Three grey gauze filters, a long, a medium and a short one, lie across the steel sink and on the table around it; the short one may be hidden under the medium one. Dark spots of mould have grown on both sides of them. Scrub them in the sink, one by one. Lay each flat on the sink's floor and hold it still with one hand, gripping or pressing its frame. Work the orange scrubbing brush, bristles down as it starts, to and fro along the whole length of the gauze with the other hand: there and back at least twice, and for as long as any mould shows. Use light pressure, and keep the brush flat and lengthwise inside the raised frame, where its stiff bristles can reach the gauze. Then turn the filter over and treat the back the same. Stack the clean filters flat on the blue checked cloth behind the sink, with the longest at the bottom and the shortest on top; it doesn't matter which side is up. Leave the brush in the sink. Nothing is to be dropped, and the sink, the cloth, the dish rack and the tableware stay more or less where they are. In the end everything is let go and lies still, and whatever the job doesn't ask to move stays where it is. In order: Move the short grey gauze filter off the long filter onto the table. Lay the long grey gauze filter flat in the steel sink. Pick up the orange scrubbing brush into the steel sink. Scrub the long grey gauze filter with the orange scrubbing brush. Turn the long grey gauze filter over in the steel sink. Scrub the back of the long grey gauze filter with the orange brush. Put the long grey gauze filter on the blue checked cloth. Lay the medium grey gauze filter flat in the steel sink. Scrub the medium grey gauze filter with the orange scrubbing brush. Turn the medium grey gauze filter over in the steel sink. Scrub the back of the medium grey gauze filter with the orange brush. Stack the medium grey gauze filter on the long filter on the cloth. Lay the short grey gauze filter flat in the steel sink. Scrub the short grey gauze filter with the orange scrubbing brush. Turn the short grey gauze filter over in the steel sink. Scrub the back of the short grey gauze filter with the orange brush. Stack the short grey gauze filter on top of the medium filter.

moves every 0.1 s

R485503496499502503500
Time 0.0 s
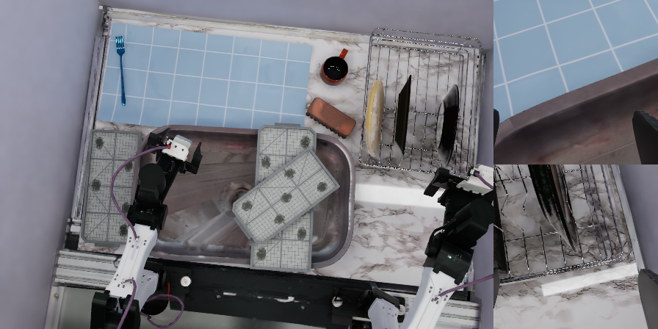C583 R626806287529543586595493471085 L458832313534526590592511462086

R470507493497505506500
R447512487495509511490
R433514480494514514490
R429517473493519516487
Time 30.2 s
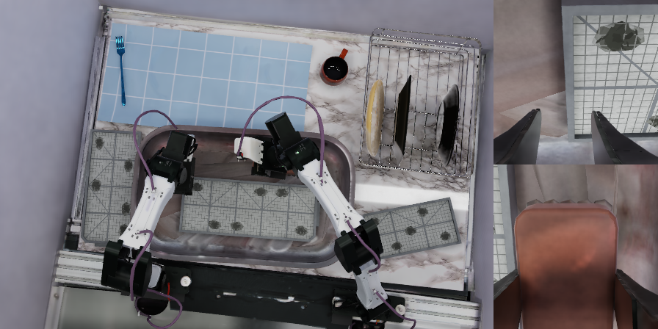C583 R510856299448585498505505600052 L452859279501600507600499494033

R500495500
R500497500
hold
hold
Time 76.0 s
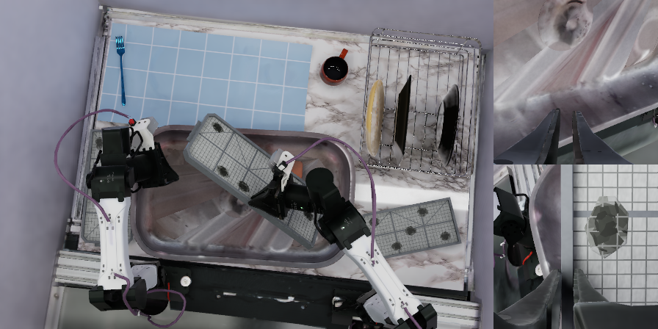C583 R499802268406533513530552580007 L453816284546584528587451504009

R504561468523476467493 L433541472483512549500
R505571469524478467493 L437536474484511545491
R506577470525478467493 L441530476485510542491
R508583474524481469493 L452522480488506531500
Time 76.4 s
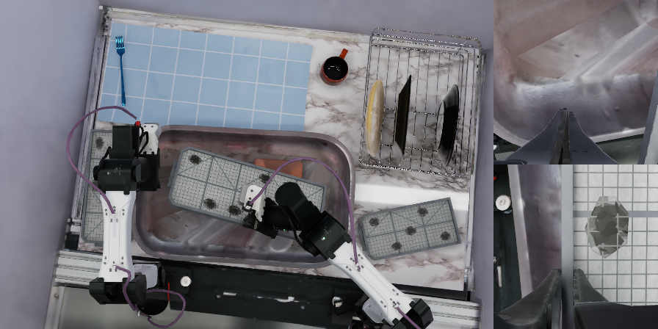C583 R495817255415553499515524596007 L442824280517597518599483496000

R511589478522484471493 L462517482489503523500
R514588488516490476493 L471513484490500516500
R514581498513495483493 L476511485490499512500
R511570507510499490493 L479511485490499510500
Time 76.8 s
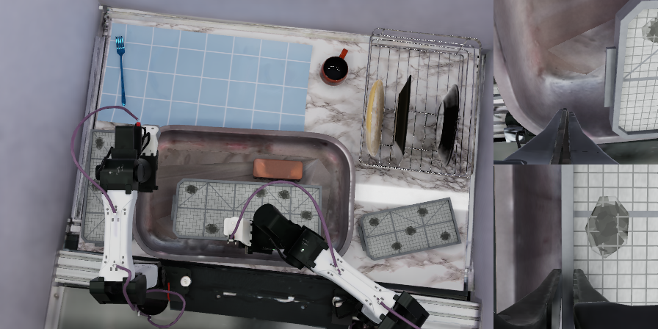C583 R496842245428570494503511599007 L438825279509598516600492494000

R508562511509501495493 L481511485490499509500
R505550512507502497493 L483509487492499508500
R504542513506502499493 L487505491494499506500
R504527513506503499493 L491501495498499504500
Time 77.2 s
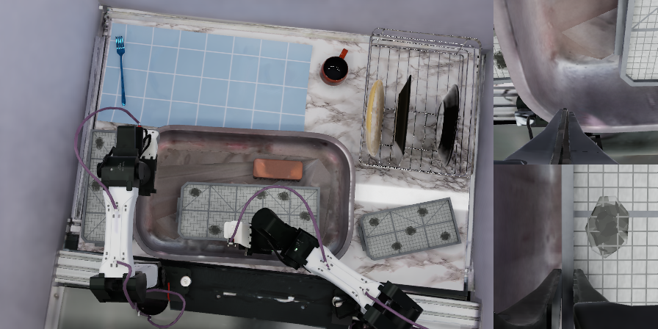C583 R496857245430571496503508600007 L435827276503600508600497494000

R505516512505502499493 L494500498
R507509511504502498493 L497500500
R508508509503502497493
R511510507502502496493
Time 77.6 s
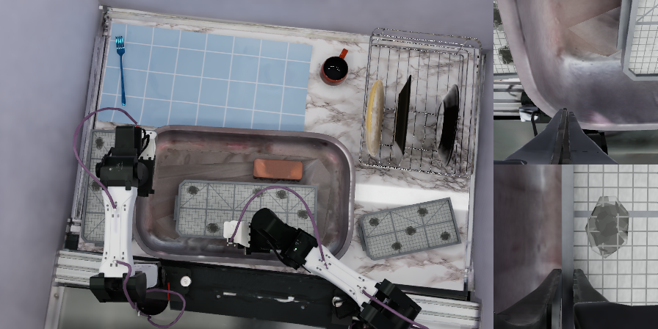C583 R495858247428570498502505600007 L434827275501600507600499494000

R511510507502502496493
R511510506501502496493
R509509504501502497493
R507506502
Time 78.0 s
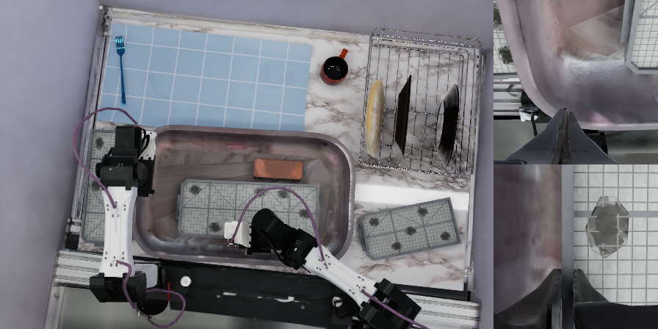C583 R496859247430571499502504600007 L434827275501600507600499494000

R505503502
R502500503
R500498502
R499498500
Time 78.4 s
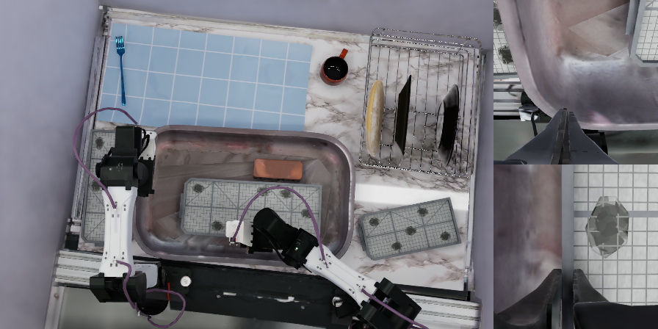C583 R498861248431572500504503600007 L434827275501600507600499494000

R499498500
R499498500
R499498500
R499498500
R499498500
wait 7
R497507500
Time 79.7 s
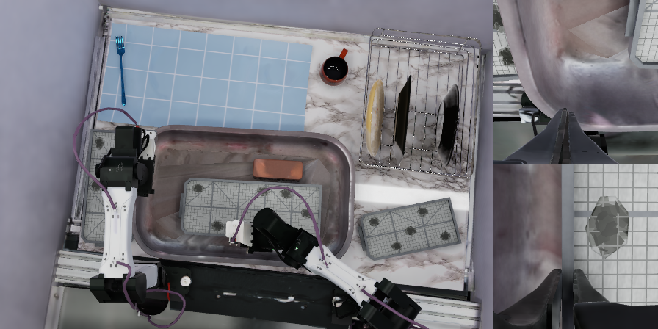C583 R498861248431572500504503600007 L434827275501600508600499494000

R495513501500500502493
R494518501
R497523499
R499522497
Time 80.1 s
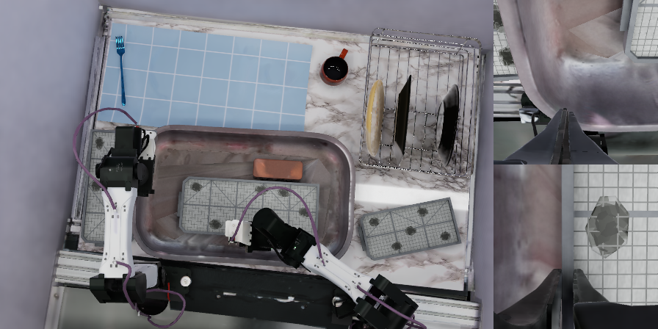C583 R497864249429571501504502600007 L434827275501600508600499494000

R500517497
R501515497
R501515497
R502517496
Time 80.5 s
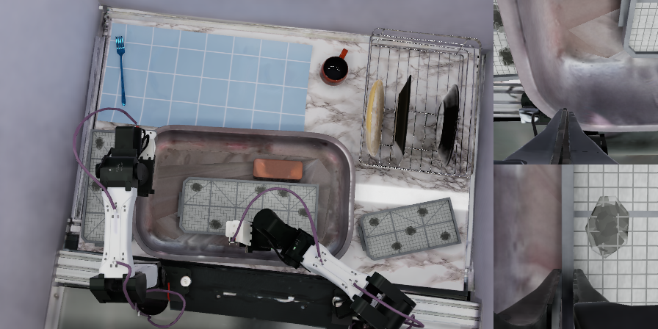C583 R496866249429570502504501600007 L434827275501600508600499494000

R503516496
R502513496
R503511495497500499493
R503511495497500499493
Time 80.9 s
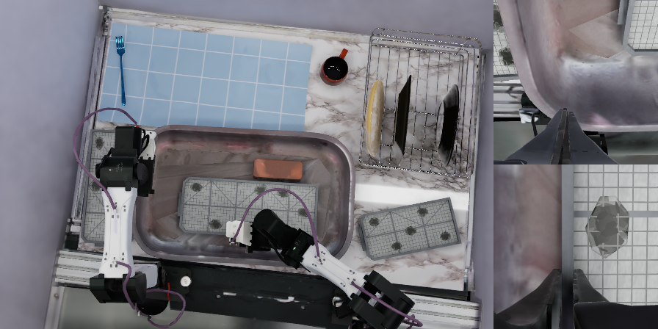C583 R496868249428570502504501600007 L434827275501600508600499494000

R503510495497500498493
R503510495497500498493
R503509495496500498493
R503509495496500498493
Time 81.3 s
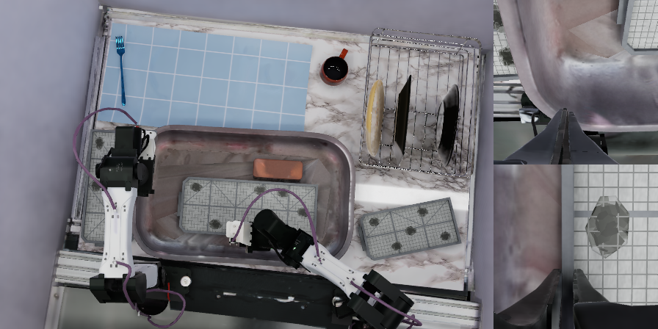C583 R496868249428569502504501600007 L434827275501600508600499494000

R504508495497500498493
R504506495497500498493
R504505495497500498493
R504505495497500498493
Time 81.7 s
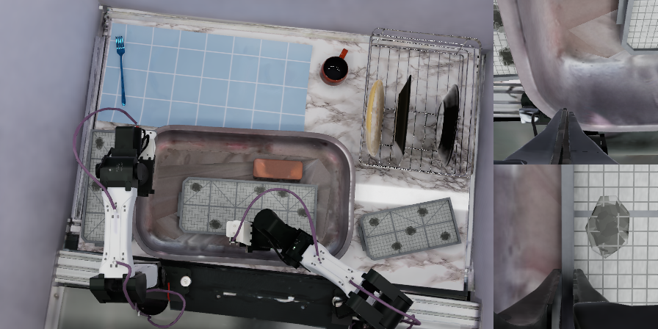C583 R496869249428569502504502600007 L434827275501600508600499494000

R504505496498500498493
R504505496498500498493
R504505496498500498493
R503504496
R503503497
R503503497
R503503497
R503502498
R502502498
R502502498
R501501499
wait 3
R501499499499500499523 L507512501499500500514
R500497499499500499523 L514523503499500500508
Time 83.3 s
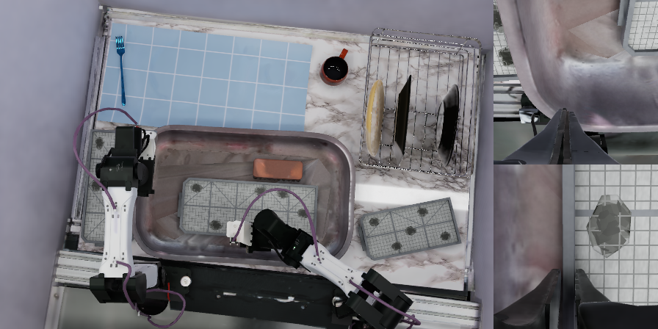C583 R496869247428569499503504600018 L434829275501600507600499494005

R500495500499500499521 L524541506500500500516
R500494507503502499500 L533551511502500500507
R500491509504502499500 L537558515504499500518
R500488509504502499500 L538559519506497500512
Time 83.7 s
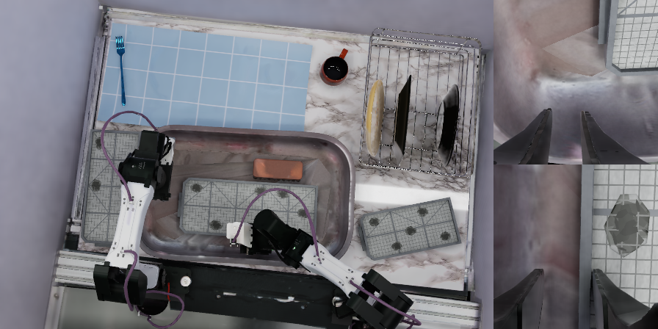C583 R497869245429570496502507600029 L443845274502600503600498492022

R500483509504502499500 L534553522506496500515
R499479510505502500500 L530547522506496500507
R498465510506502501500 L520530519506496500505
R495451512507502503500 L512515515505497500500
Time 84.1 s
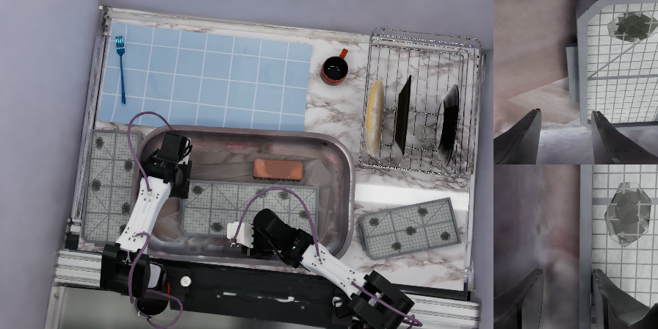C583 R500869244433574494503511599029 L450858277503600505600498493033

R493443515507502505500 L506505511504498501500
R488437520509502508500 L503503508502498501500
R492446533510501510506 L502503505
R498458545510501511506 L502503504
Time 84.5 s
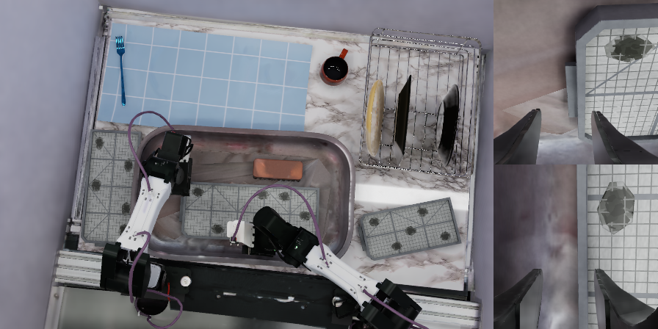C583 R501860246434575494505512599033 L451859278503600507600498495033

R507466566510501512514 L502502503
R511469579511499514511 L502500502
R512471587512496515518 L501499502
R514474588513494516511 L500498502
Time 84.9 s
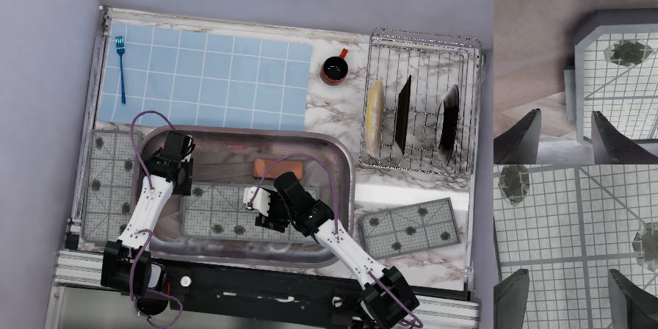C583 R509857267430572498512514598051 L451859279501600507600499495033

R514474586513492516518 L500498502
R514473585514491515511 L500498502
R510473575514491514513 L501498502
R508474564514492513506 L501498502
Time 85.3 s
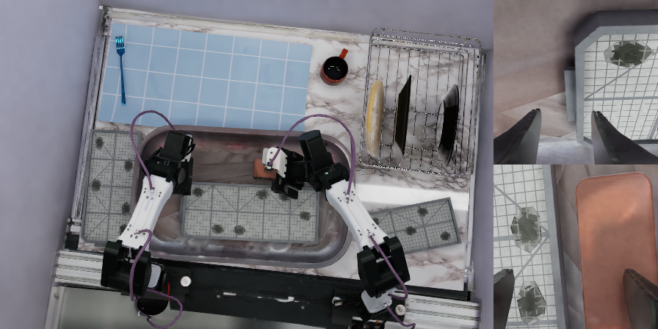C583 R517856290424565499511514598068 L451859279502600507600499495033

R501476539513492510505
R495477524512493508500
R492478515513494506500
R491477516513495506500
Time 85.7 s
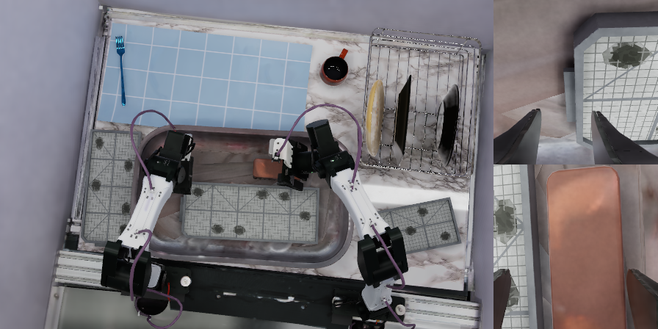C583 R519856294422563497508516598071 L451859279502600508600499495033

R491478518514496506500
R491478519514496506500
R492479518513497505500
R493483515511498504500
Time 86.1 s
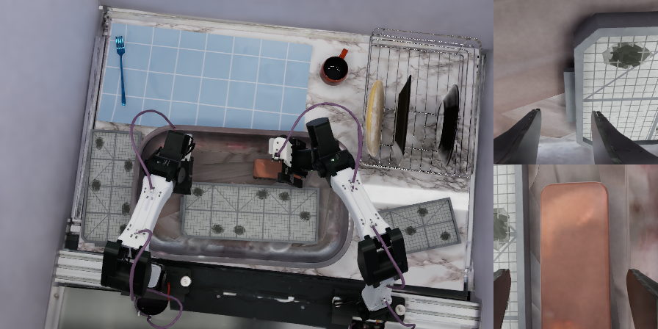C583 R518853296421561498505511599071 L451859279502600508600499495033

R496489510507499503500
R498493505504500502500
R500495503
R500496501
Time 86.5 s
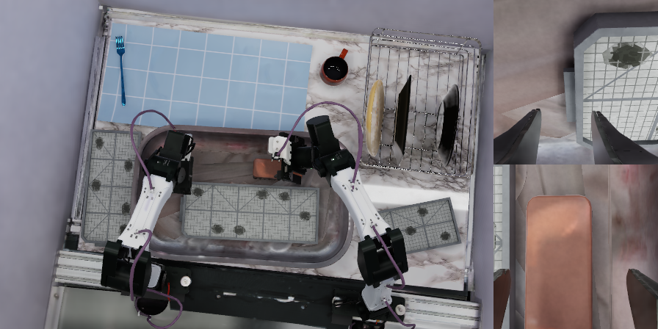C583 R516851298419558500504504600071 L451859279502600508600499495033

R501497499
R501497499
R501498498
R501498498
R501498498
R501498498
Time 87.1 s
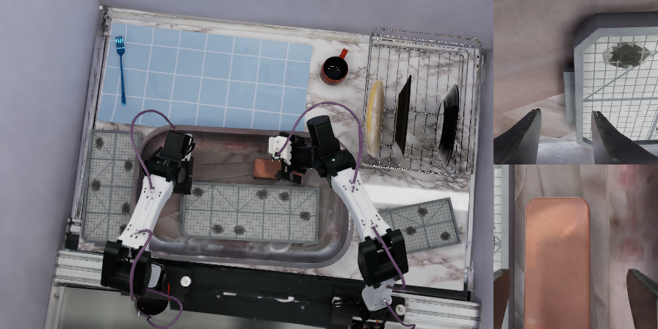C583 R516850299419558501504503600071 L452859279502600508600499495033

R501500498
R500502498
R501503498
R501503498
R501503499
R500503498
R500503498
R499511496 L502506495
R498519493 L504511490
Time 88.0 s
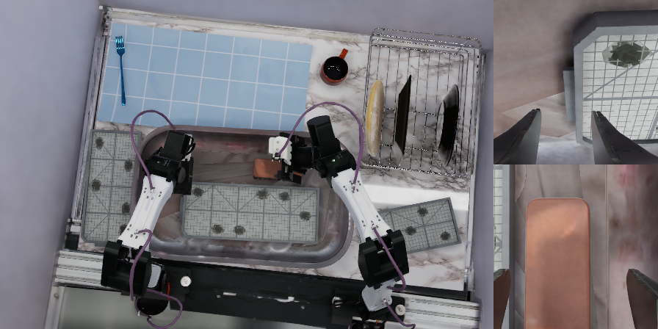C583 R516851298419558501504504600071 L452859279502600507600499495033

R498526492 L505516486501499500500
R497527494 L505520483501498500500
R495524500 L503521490503497500500
R494523503 L502521498504497499500
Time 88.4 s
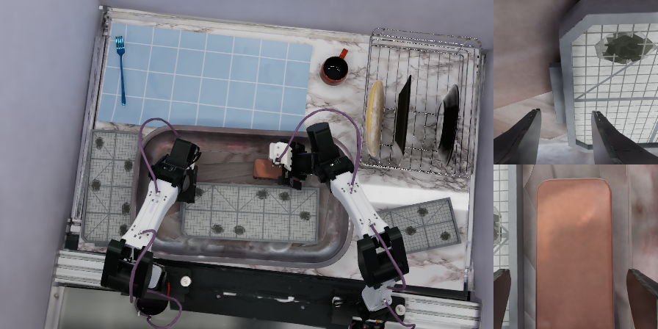C583 R517858295419559500504507600071 L453864274501600504600499495033

R494518504 L501516503505498499500
R495521503 L500515504504498499500
R496524502 L499515503503499500500
R497527500 L499516502
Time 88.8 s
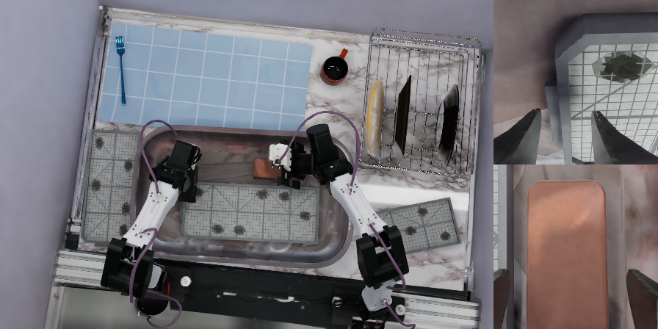C583 R517860296418557502504503600071 L454867274502600507600499496033

R497526500 L498514500
R497523500497500498500 L498514499
R497520500497500498500 L498514499
R497518499497500498500 L498516498
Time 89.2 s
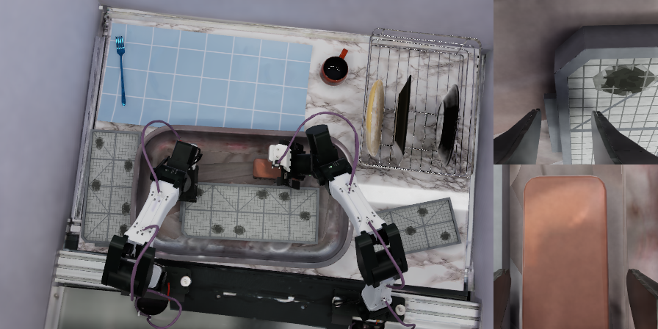C583 R516862296418557502504503600071 L454870275502600507600499496033

R497516499 L498517498
R497516499 L498516498
R498515499 L498512499
R499510500 L498510499
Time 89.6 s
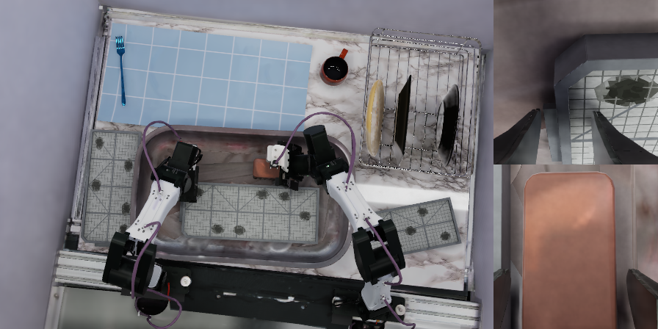C583 R516865296419558500504505600071 L454872275502600507600499496033

R500503502 L498510499
R501500502 L498510499
R501499502 L498510499
L498510499
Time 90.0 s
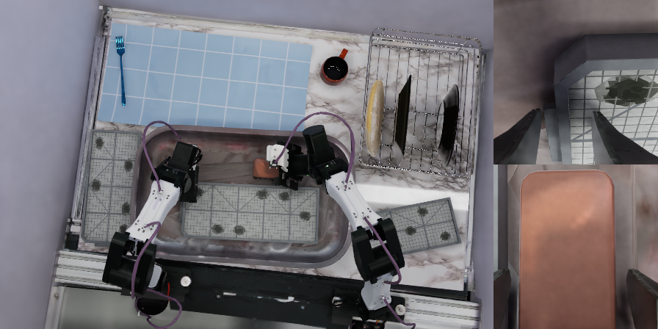C583 R516866296419558500504505600071 L454872275502600507600499496033

L498510499
L498510499
R501499500501500500460 L498510499
R500499500501500500460 L498510499
